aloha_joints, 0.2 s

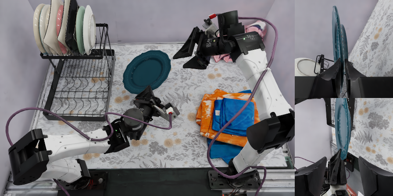R joints 14 96 108 -58 -39 42, 344 -87 347, 37 74 -56, 0 -61 -79, 58. L joints -65 73 38 35 -38 60, 272 24 270, 89 -45 0, -22 -43 -87, 5. Camera -185 18 964, 52 2 -86, 0 -100 -2
[-1.140, 1.283, 0.665, 0.603, -0.659, 1.049, 0.06, 0.240, 1.673, 1.883, -1.016, -0.685, 0.731, 0.62]

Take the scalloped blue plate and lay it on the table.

[-1.140, 1.281, 0.665, 0.611, -0.658, 1.047, 0.00, 0.268, 1.680, 1.782, -0.898, -0.682, 0.778, 0.63]
